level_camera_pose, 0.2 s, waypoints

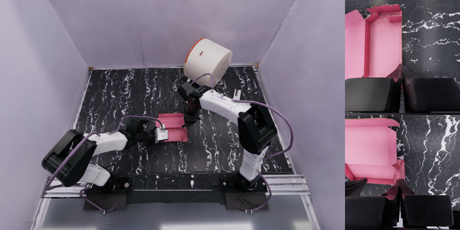R 76 780 416, -12 97 19, 99 11 3, 0. L -56 828 334, 81 57 11, 4 13 -99, 1. Camera 856, 0 86 51, 100 0 0
R519695354488597519599511503000 L486707333581557511504513401001

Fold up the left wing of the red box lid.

R516693355486593533599514502000 L486707333581557511504513401000
